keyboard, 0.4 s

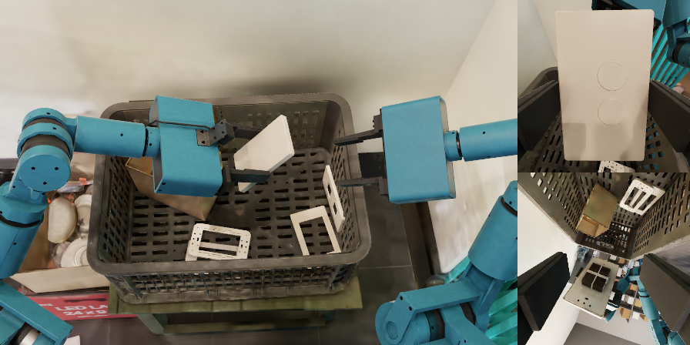R 133 713 390, -85 51 12, 4 29 -96, 58. L -5 693 393, 90 42 12, 16 -6 -99, 71. Camera 1542, 0 89 46, 100 0 0

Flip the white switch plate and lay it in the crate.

R> a38 r26 w3 k5 q1 j15 x1 L> a4 r38 w1 i3 e2 l14 x14
